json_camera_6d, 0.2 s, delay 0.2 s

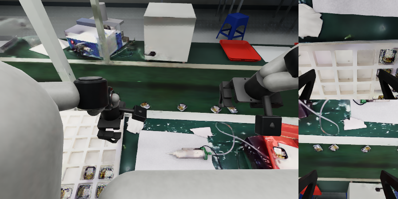R 257 13 432, 2 42 91, -100 -2 3, 89. L -117 105 520, 0 69 72, -1 72 -69, 89. Base. Camera 580, 0 -69 -72
{"right": {"position": [0.257, 0.013, 0.432], "rotation": [-0.030, 0.908, -0.418, -0.999, -0.021, 0.028], "gripper": 0.089}, "left": {"position": [-0.117, 0.105, 0.520], "rotation": [1.000, 0.006, -0.010, -0.011, 0.724, -0.689], "gripper": 0.089}, "base": [0.000, 0.000, 0.000]}

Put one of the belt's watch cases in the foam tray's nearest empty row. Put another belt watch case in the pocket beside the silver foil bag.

{"right": {"position": [0.257, 0.013, 0.432], "rotation": [-0.030, 0.908, -0.417, -0.999, -0.020, 0.028], "gripper": 0.089}, "left": {"position": [-0.117, 0.105, 0.520], "rotation": [1.000, 0.005, -0.010, -0.011, 0.724, -0.690], "gripper": 0.089}, "base": [0.020, 0.003, 0.000]}
